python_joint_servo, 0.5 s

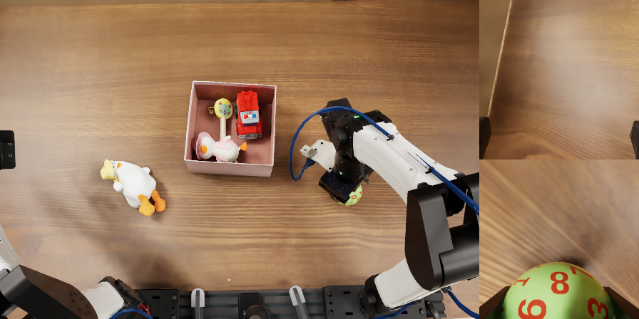R joints 14 100 57 -57 6 -33, 240 -209 35, -15 -14 -98, 72 -69 -2, 57. L joints 41 83 67 -33 0 39, 298 512 200, 48 42 -77, 15 -90 -40, 94. Camera 32 26 896, 31 -1 -95, -2 -100 0
right.servo_j([0.238, 1.738, 0.999, -1.002, 0.103, -0.570])
right.gripper.move(0.057)
left.servo_j([0.721, 1.449, 1.162, -0.582, -0.005, 0.679])
left.gripper.move(0.094)

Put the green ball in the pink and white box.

right.servo_j([0.288, 1.545, 1.203, -1.213, 0.088, -0.601])
right.gripper.move(0.050)
